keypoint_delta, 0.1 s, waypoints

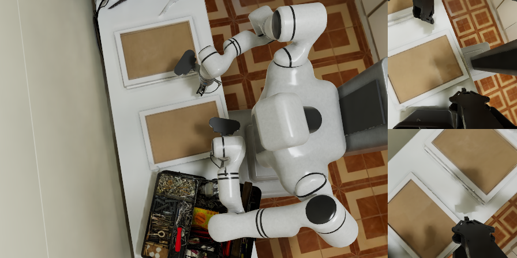R 40 1254 356, -3 100 0, 52 2 85, 0. L 106 1229 88, 5 100 -1, 98 -5 -18, 0. Camera 1301, 0 99 15, 100 0 0

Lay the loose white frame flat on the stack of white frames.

R506502498500500500500500500 L502506500500500500500500500
